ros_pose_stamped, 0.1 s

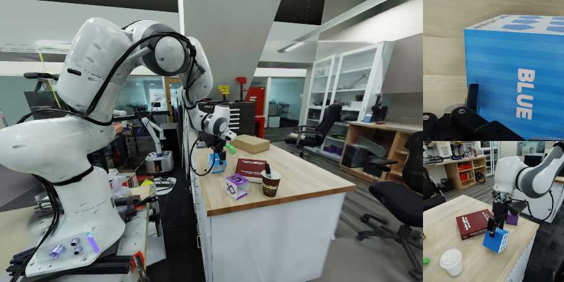R 553 269 90, 2 23 -97, 8 97 23, 88. Camera 214 -476 455, 35 89 -28, 93 -37 -2
pose: {position: {x: 0.5527, y: 0.2693, z: 0.0901}, orientation: {x: 0.042, y: 0.993, z: 0.114, w: 0.007}}
gripper: {position: 0.0878}

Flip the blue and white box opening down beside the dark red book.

pose: {position: {x: 0.5417, y: 0.2545, z: 0.0967}, orientation: {x: 0.030, y: 0.984, z: 0.176, w: 0.000}}
gripper: {position: 0.0879}
